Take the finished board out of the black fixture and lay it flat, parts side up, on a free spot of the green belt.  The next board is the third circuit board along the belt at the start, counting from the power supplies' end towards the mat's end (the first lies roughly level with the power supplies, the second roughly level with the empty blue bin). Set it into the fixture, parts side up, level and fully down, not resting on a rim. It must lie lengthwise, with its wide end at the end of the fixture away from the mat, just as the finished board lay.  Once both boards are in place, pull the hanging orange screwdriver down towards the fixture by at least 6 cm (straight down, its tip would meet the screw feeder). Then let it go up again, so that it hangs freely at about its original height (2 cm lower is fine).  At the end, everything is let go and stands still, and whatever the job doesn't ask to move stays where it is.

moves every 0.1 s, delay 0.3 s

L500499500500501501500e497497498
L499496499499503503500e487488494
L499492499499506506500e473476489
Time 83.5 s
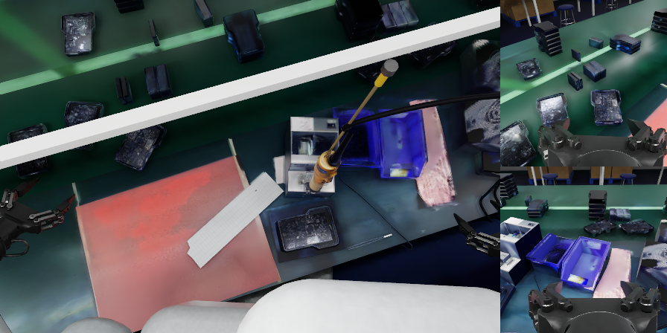C574 R622716293472557578594499534090e582698169 L393716303530558576592504460090e418694177

L502489500498510508500e462462487
L509490501497513509500e452450489
L519492503496516508500e447439494
L532497503494519506500e444431504
L545503503493521503500e445427517
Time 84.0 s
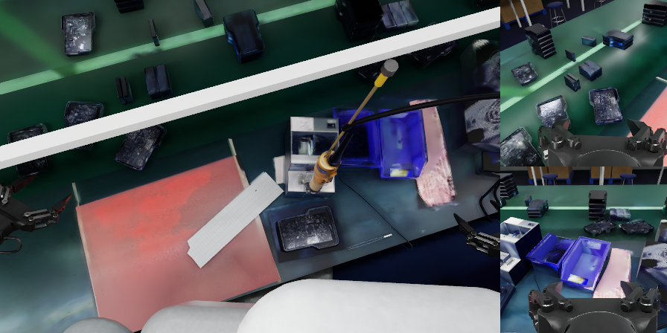C574 R622716293472557578594499534090e582698169 L393711304533561572587511451090e406682174

L559511500492521499500e449428530
L570520493490520496500e455432543
L578526485487519493500e462441555
L582529478486517490500e469454563
L581530471485514488500e478467566
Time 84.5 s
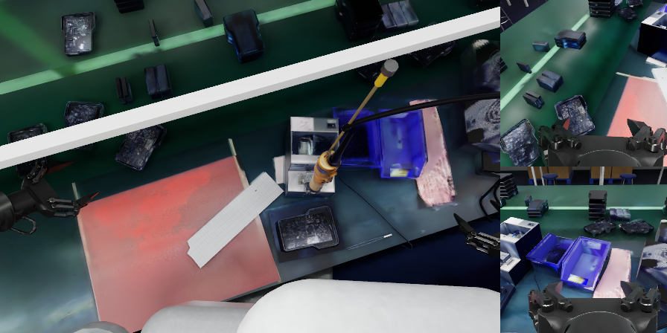C574 R622716293472557578594499534090e582698169 L414711307551568552565509425090e380650182

L575530465484511488500e486480563
L567526463485509489500e492490558
L556520465487506491500e496497548
L542515472490504493500e499501535
L525508483494502496500e500502521
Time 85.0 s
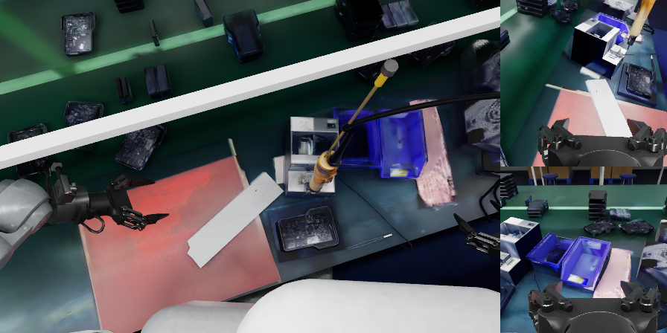C574 R622716293472557578594499534090e582698169 L454724296574564521544479413090e367631211

L509503493e500501507
L502500499
L501499500
hold
hold
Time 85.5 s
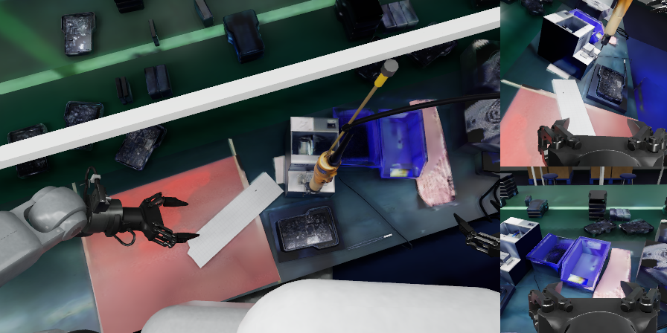C574 R622716293472557578594499534090e582698169 L468729287580560510537465414090e366630225

L503501502e500501504
L509504506e501503514
L517509511500500502500e502506527
L524515516499501504500e505509540
L532518516499501506500e509512551
L539522517499501507500e515514559
L545524512499503508500e522516565
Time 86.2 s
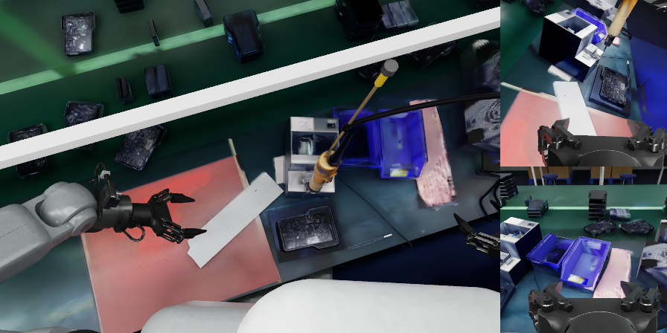C574 R622716293472557578594499534090e582698169 L474732290578561510538465414090e367632233

L548527508500504510500e530517568
L550527503501505512500e538518568
L552526496502507512500e546518567
L552523491503508512500e553517562
L549521488504509513500e558516556
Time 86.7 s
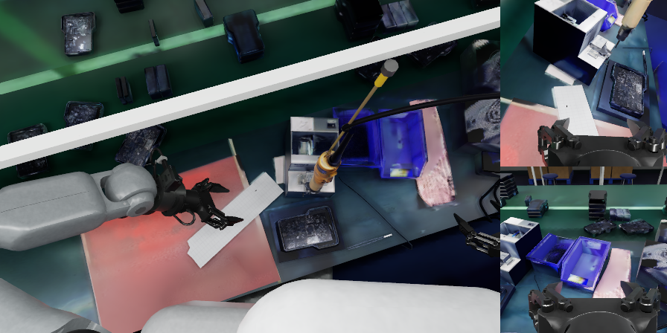C574 R622716293472557578594499534090e582698169 L495744298568573508541471414090e377639263

L546518483505510512500e560515548
L542513483507510511500e560512540
L538510482507510510500e557510532
L532507482507509508500e552508524
L525504486506507506500e543506517
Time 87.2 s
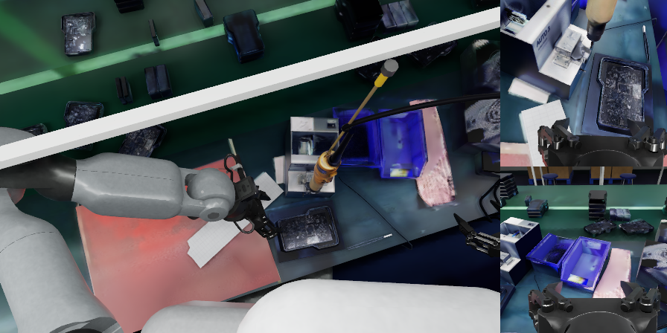C574 R622716293472557578594499534090e582698169 L519754293551586505533486407090e404647292

L518502488505506504500e532504511
L510502493503504503500e519503506
L503502496e508501502
hold
hold
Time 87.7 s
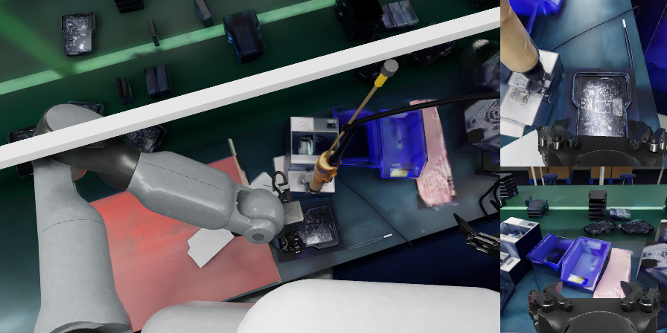C574 R622716293472557578594499534090e582698169 L533756286541591509521500402090e426651303

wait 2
L505507501
L511514501
L508514500e521491508
L502510500e520482510
L497508503
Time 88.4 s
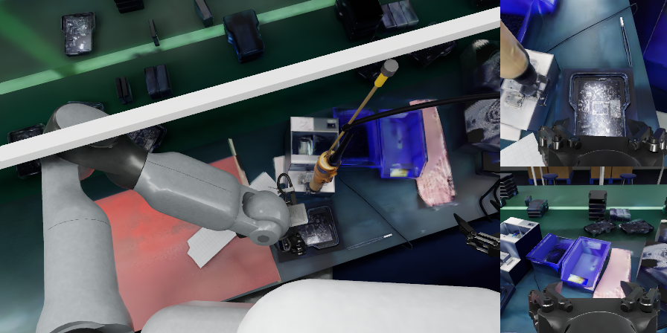C574 R622716293472557578594499534090e582698169 L536759286540591509520500402090e430651304

L497510502
L499510500e516487506
L500511499e521483507
L498506503501501500482
L496503502500501501482
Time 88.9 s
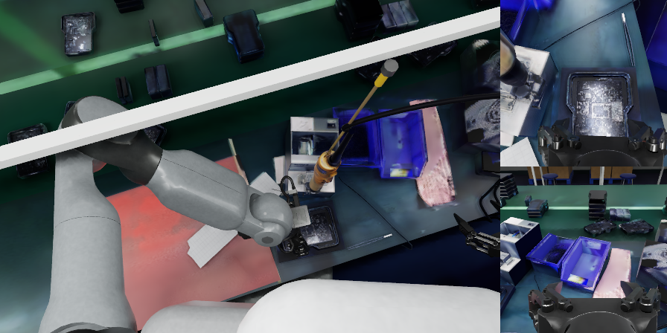C574 R622716293472557578594499534090e582698169 L536763285541591508521500402090e436648306

L499500501500500500487
L499500502501500500489
L500500501500500500489
L500500500500500500489
L499493500
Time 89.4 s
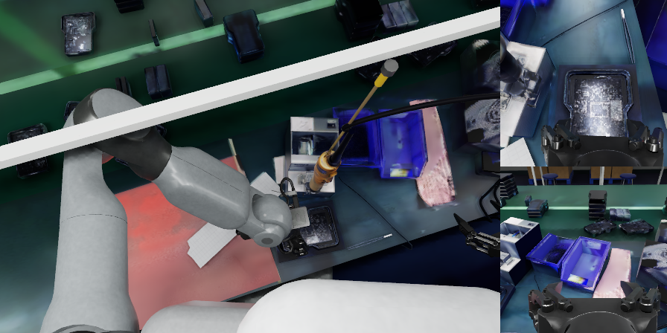C574 R622716293472557578594499534090e582698169 L536765285541591508520500402084e440644308

L499485500
L491478500501498499490e493477502
L483475500501495497490e484474501
L472478497501494497490
L469481495501494497490
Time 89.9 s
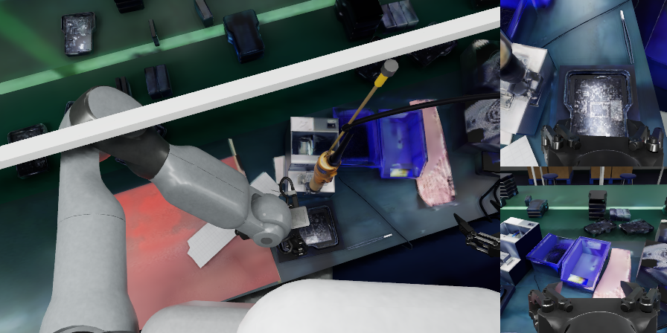C574 R622716293472557578594499534090e582698169 L535761286541591509522500402084e437641307

L470481494501494497490
L470480495501493496490
L470479495501493496490
L470480495500493497490e465482486
L471480495501493496490e466482483
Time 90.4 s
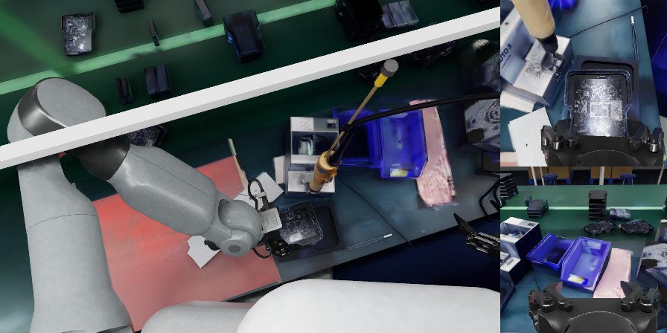C574 R622716293472557578594499534090e582698169 L522752285544588516532501405084e425633305

L470480496501493496490
L469481494500493497490
L471479496501493497490
L483487497501496498490
L495495498
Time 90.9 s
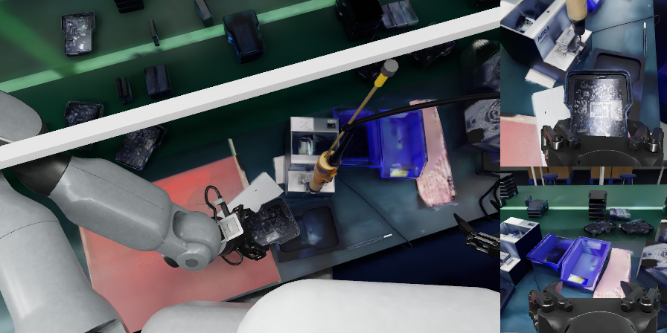C574 R622716293472557578594499534090e582698169 L505741283547585524545500411084e406626296

hold
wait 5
L499502505e500501500
L497508520501497502490e500504500
L492517542502492504490e501509502
L489523561503488505490e502513503
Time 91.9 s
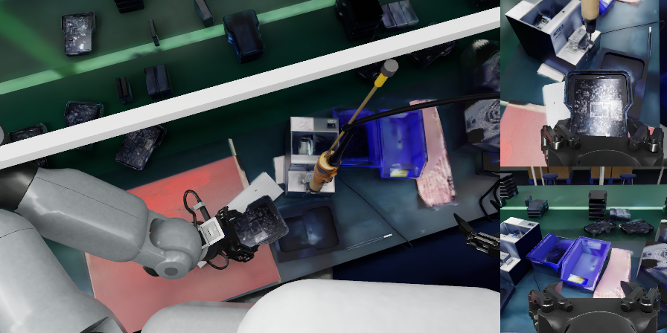C574 R622716293472557578594499534090e582698169 L501738282548584526548500412084e398623290

L484526576503485506490e503516503
L480526587502482506490e504518503
L476524594502478505490e504520503
L471520596501476503490e504522502
L466517592499475502490e504523501
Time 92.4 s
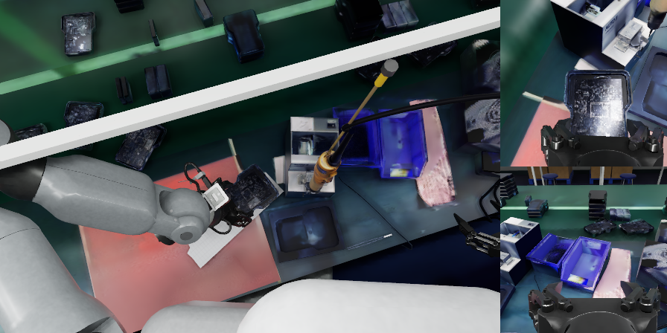C574 R622716293472557578594499534090e582698169 L493749312533587537566507425084e399629291

L462514587498473500490e504523500
L462512577497474499490e505523500
L462511564496476498490e504521500
L464509553496478496490e504518499
L468507540496481496490e503515499
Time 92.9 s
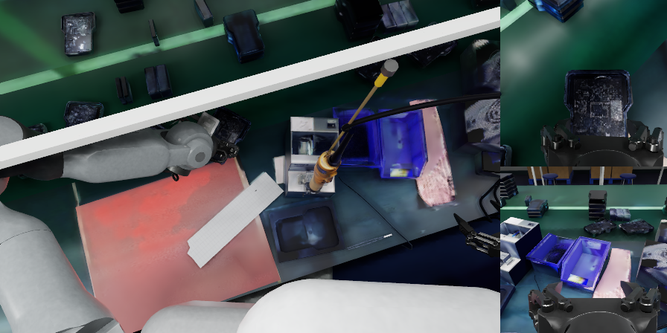C574 R622716293472557578594499534090e582698169 L478757351514589544589508456084e400638291

L475505528497486497490e502512499
L487503516498492498490e502508500
L496502506499496499490e502504500
L501501502
L503501500
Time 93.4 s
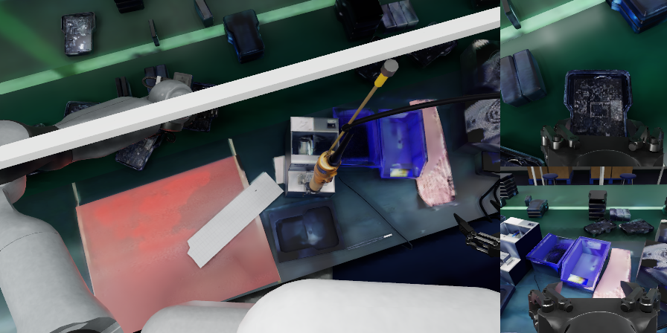C574 R622716293472557578594499534090e582698169 L462760371505591542599501486084e401646291

L503500500
L503500500
L503500500
hold
hold
hold
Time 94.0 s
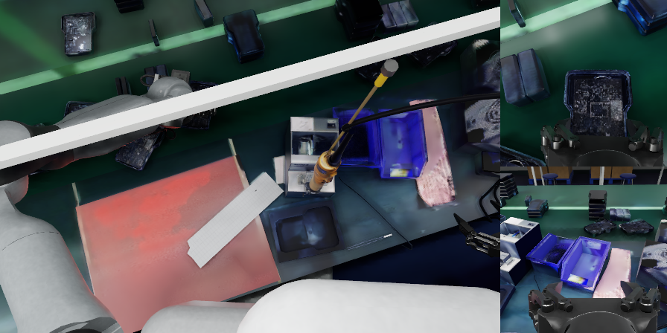C574 R622716293472557578594499534090e582698169 L462760372505591541599500488084e401647291

hold
L500506500
L500512500
L499515499
L498514499e510489510
L498510499e512483512
L496505502
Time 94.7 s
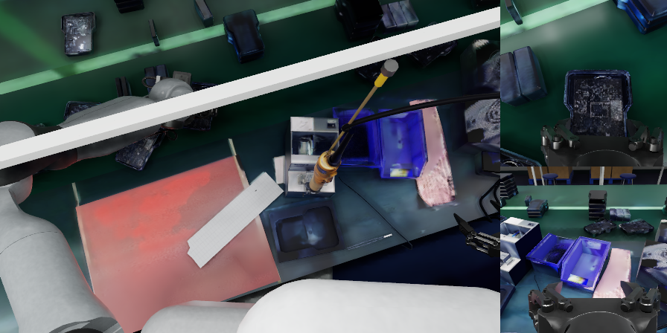C574 R622716293472557578594499534090e582698169 L462763372505591541599500488084e403647291

L496502503501501501514
L498501500500501500507e502496502
L499501499500500500506e502496502
hold
hold
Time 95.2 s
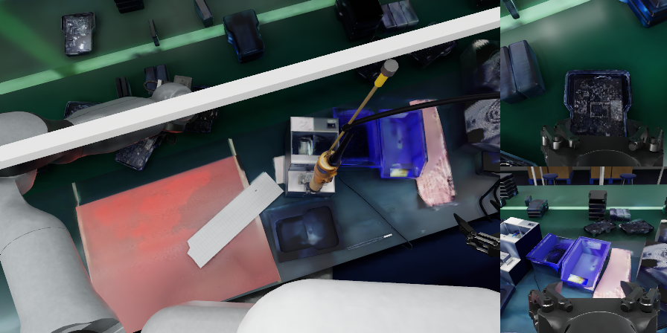C574 R622716293472557578594499534090e582698169 L462767372505591541599500488086e406644294

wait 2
L499493500
L500486500
L500475501
L500467500e496470501
L501462501e496466501
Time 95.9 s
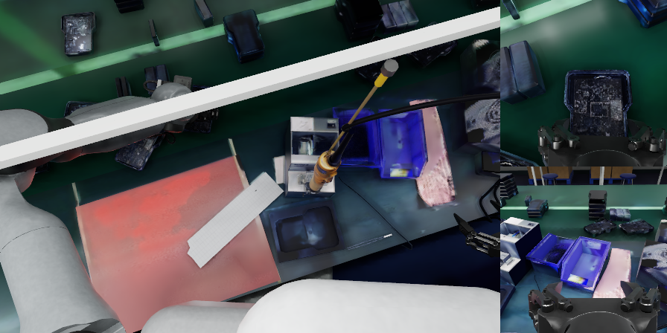C574 R622716293472557578594499534090e582698169 L462766372505591541599500488089e406642295

L500463502
L500480498
L500493499
hold
hold
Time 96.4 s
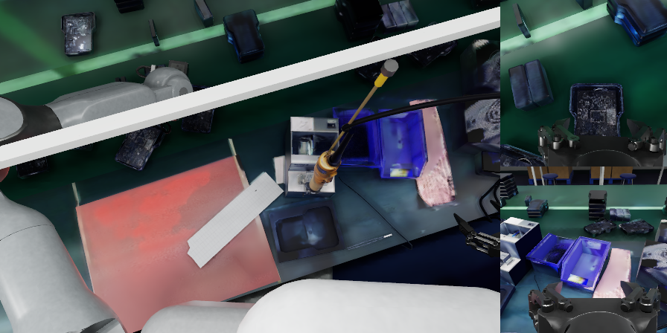C574 R622716293472557578594499534090e582698169 L462750372505591542599500488089e403631294

hold
L497502499500501499500e497501498
L491504499501503498500e489505492
L480507498502504496500e478510483
L471511493501506494500e470514474
L462513487501507494500e465515467
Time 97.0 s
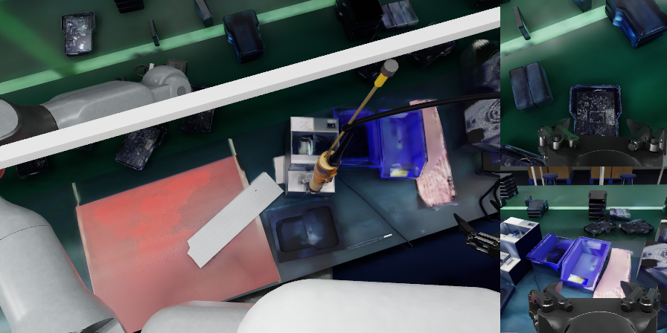C574 R622716293472557578594499534090e582698169 L461749372507591542599499486089e401631292

L453514479501508495500e463514461
L447515471499508496500e464511456
L444515464498508498500e467509455
L445512461497507499500e472505456
L450510460496506500500e477502460
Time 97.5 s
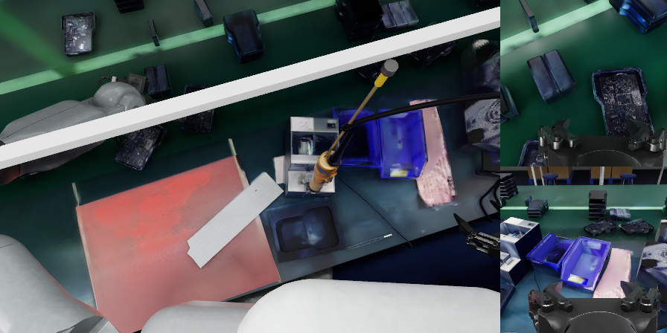C574 R622716293472557578594499534090e582698169 L443755366520588542596491473089e386636278

L461507468497504501500e484500470
L478504480e491500482
L493501492e497500493
hold
hold
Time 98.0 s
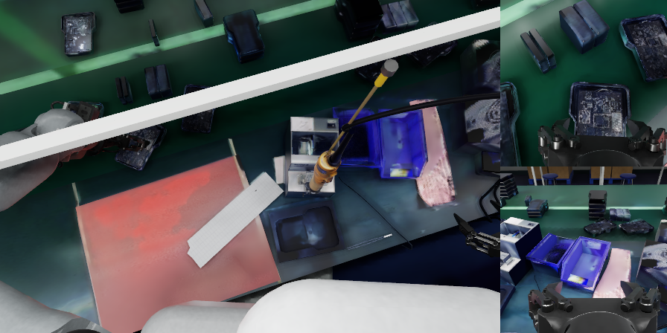C574 R622716293472557578594499534090e582698169 L419760348525590535592489463089e374638259

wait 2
L502502500500502500500
L503505498499503500500
L502505498
L500505498e503491510
L500508498e505490513
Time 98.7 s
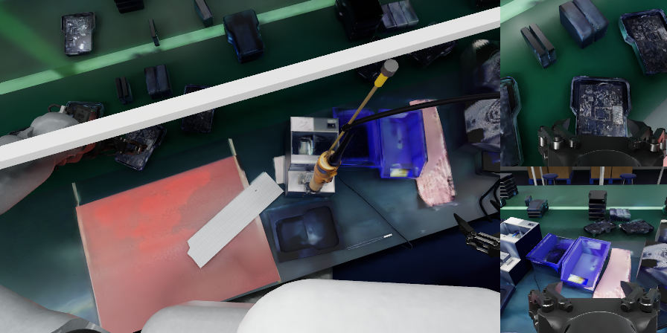C574 R622716293472557578594499534090e582698169 L419761346526590534592489461089e374638258

L499510500
L501510498
L504509497
L503509496501500503500e506492512
L501509497502500505500e507490514
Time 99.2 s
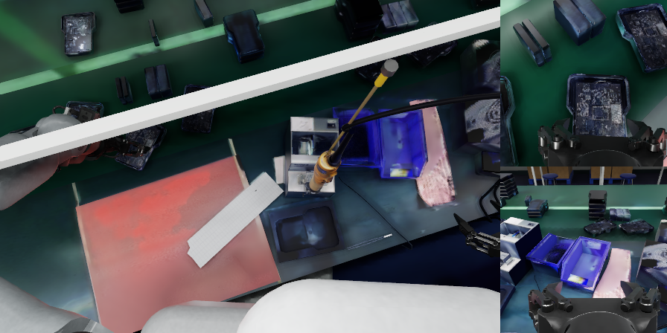C574 R622716293472557578594499534090e582698169 L420764346526590534591488460089e375636262

L500506498503501507500
L499504499503501508500
L501502499502501505483
L502501499500500501483e503496505
L500501499500500500487e502496504
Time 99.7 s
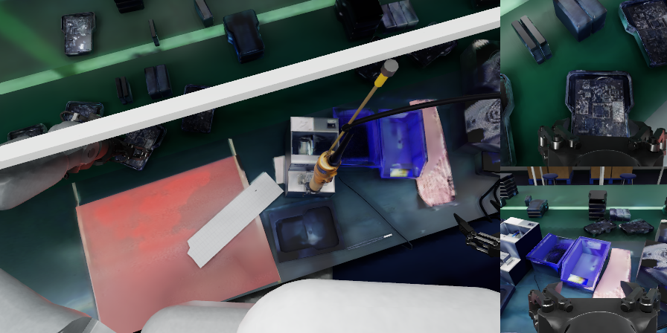C574 R622716293472557578594499534090e582698169 L420767346519591537592497461089e377634266

L500501499500500500489
L500501499500500500489
L500501499500500500489
L500493500
L500485500
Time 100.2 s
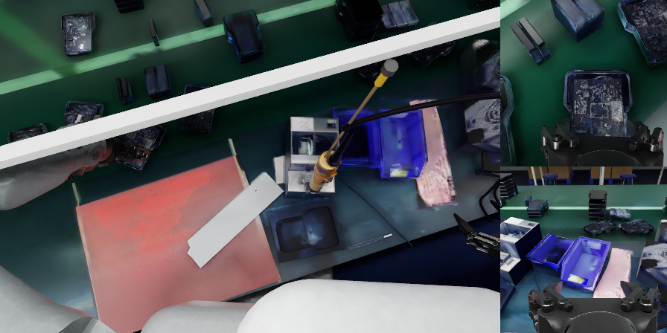C574 R622716293472557578594499534090e582698169 L420767345517591538592500460084e378633267

L500487501
L500494502
hold
L498499501
L498499501
hold
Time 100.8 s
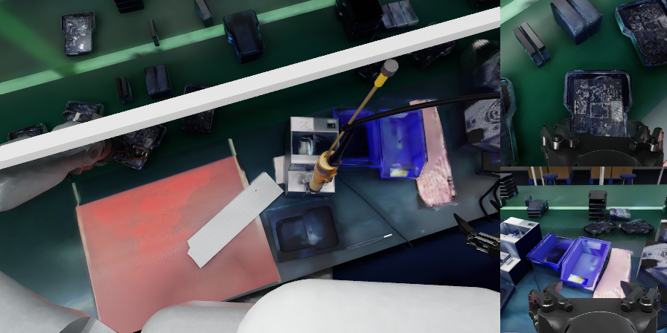C574 R622716293472557578594499534090e582698169 L421764345517591538592500460084e376631265

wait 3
L500488500
L500477500
L509472497501501500490
L516473491501502499490
L525483483502503498490
L528493480503503498490
L532499476502504498490e499496497
L530501474502503498490e499496499
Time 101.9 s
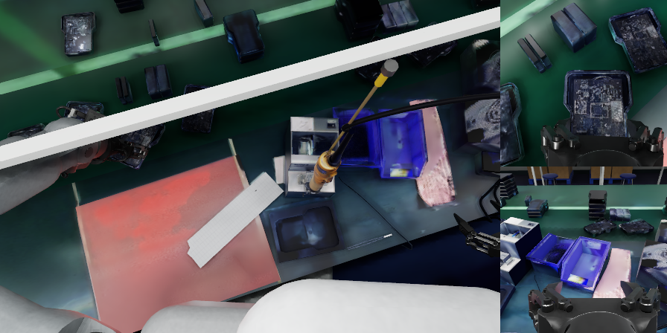C574 R622716293472557578594499534090e582698169 L423754342517591539591500459084e374628259

L530500475502503498490
L531499475502504498490
L530500475502504498490
L529501473502503498490
L529501473501503498490
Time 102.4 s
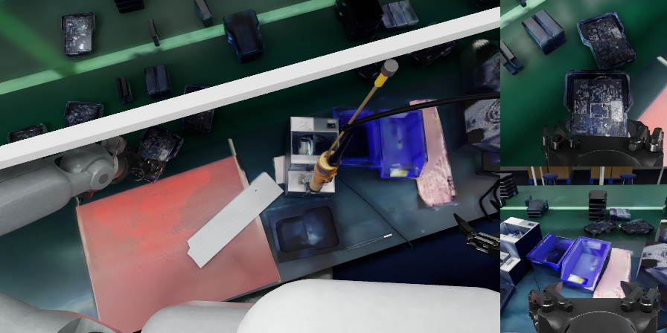C574 R622716293472557578594499534090e582698169 L437752332521588543589501455084e372628256

L530501473501504498490
L530500474501505499490
L530501473501506499490
L531501474500507499490
L530502473499508500490
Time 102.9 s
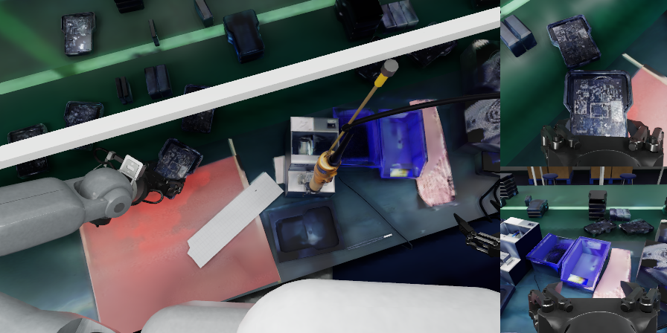C574 R622716293472557578594499534090e582698169 L450752321525586545587501450084e372629256

L530501474499509500490
L529501474499509500490
L529502474499510501490
L529502474498511501490
L529502473497512502490
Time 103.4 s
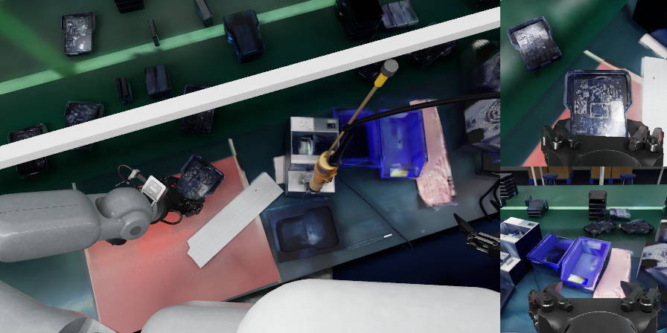C574 R622716293472557578594499534090e582698169 L464752310531586542579501439084e375631262

L528502474498513502490
L529502474498513502490
L528502474498512502490e524500531
L530502475497512501490e527499532
L528502476497513502490
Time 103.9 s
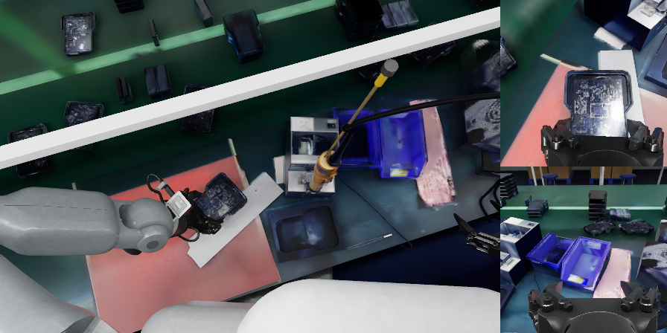C574 R622716293472557578594499534090e582698169 L477753298535588533566502425084e382632273

L529502479498512502490
L532502481499511501490
L534503483498511501490
L534504486498510501490e543500532
L535504492499509501490e547498531
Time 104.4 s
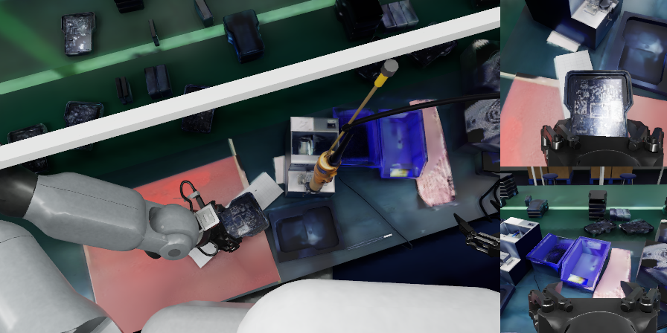C574 R622716293472557578594499534090e582698169 L493754286538590521546501411084e397633289

L533505495500509501490
L534506499500508500490
L536506500500507500490e544501519
L522503501500504500490e534494514
L519502503501503500490
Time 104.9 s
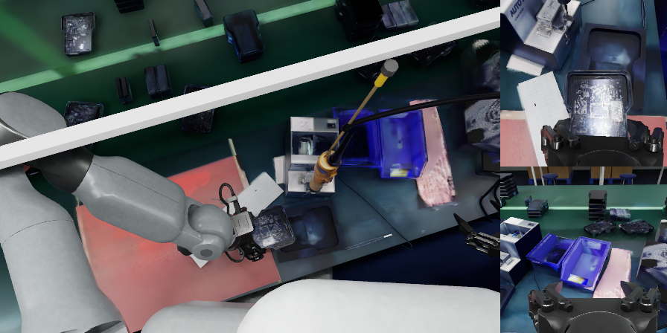C574 R622716293472557578594499534090e582698169 L508756282539591514533500405084e414635300

L518505503500503501490
L523504501500504500490
L514502501
L511502499499502500490e515498504
L512502499e515498504
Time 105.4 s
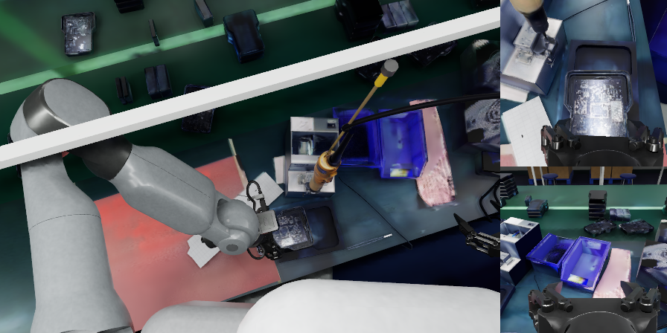C574 R622716293472557578594499534090e582698169 L520758283540591511525501403084e428635306

L512502502500502500490
L510502502
L509501500
L508501499500501499490
L507501498
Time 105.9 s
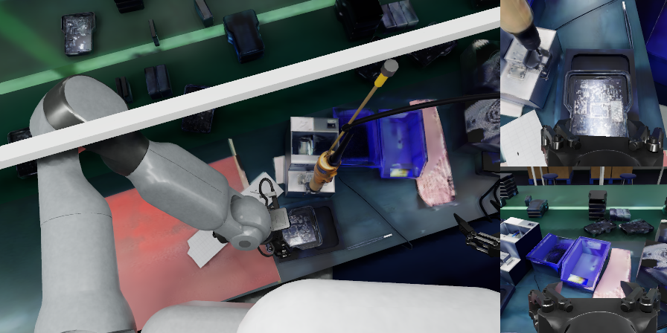C574 R622716293472557578594499534090e582698169 L525759284540591509522500402084e434635308

L507501498
L508501498500501500490
L507500499
L504500499
L502500498
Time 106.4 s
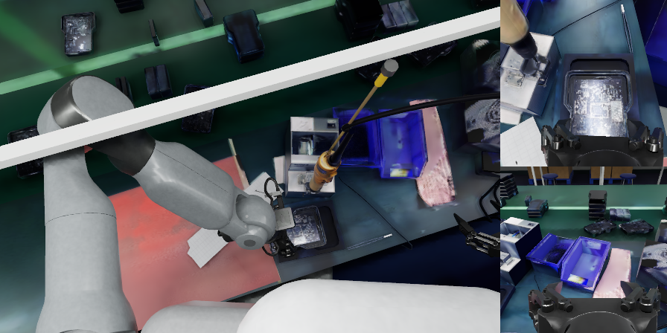C574 R622716293472557578594499534090e582698169 L528760284540591509521501402084e436635308

L502500498
L502500498
L502500498
L501500498
hold
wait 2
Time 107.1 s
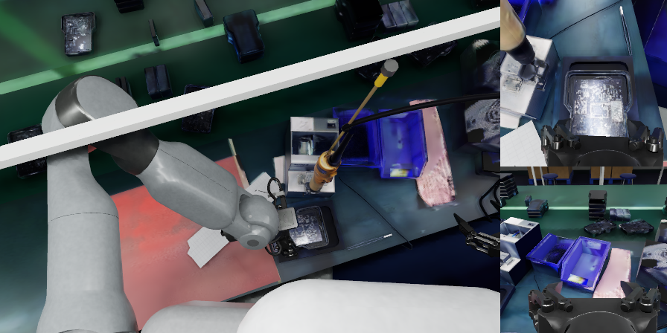C574 R622716293472557578594499534090e582698169 L529760284540591509520501402084e438636309

L504501501
L508501501
L510501502
L510502502
L510502503
L509502503
L508503503
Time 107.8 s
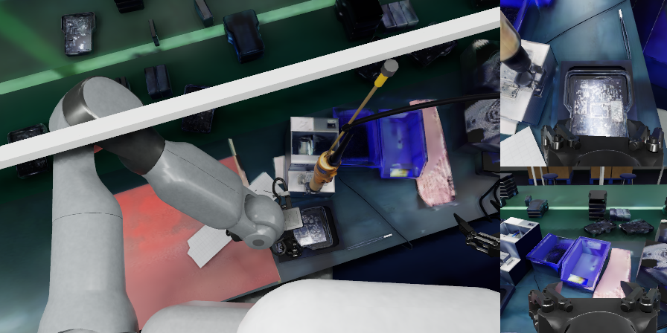C574 R622716293472557578594499534090e582698169 L532760284540591509520500402084e440637309

L507505502
L504504501
L501504500
L500505500
L500507500
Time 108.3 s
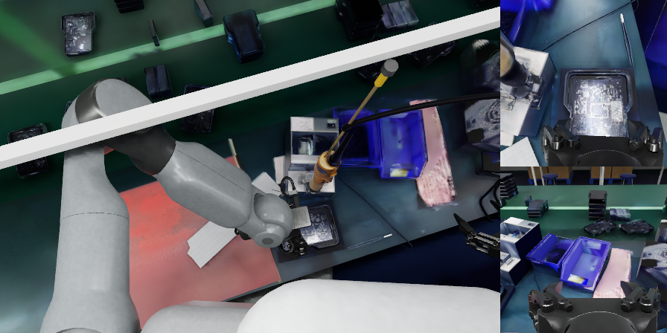C574 R622716293472557578594499534090e582698169 L536762285540591509520501402084e444639309

L499507501
L498506500
L499506500
L499505500
L499503500
